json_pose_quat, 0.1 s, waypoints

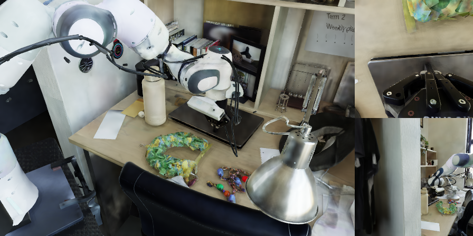R 726 -90 37, 9 2 -100, -23 97 0, 0. Camera 124 -683 683, 46 67 -58, 82 -57 0
{"arm": {"position": [0.726, -0.090, 0.037], "rotation": [0.045, -0.113, 0.993, 0.004], "gripper": 0.000}}

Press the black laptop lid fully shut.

{"arm": {"position": [0.725, -0.084, 0.026], "rotation": [0.044, -0.107, 0.993, 0.005]}}
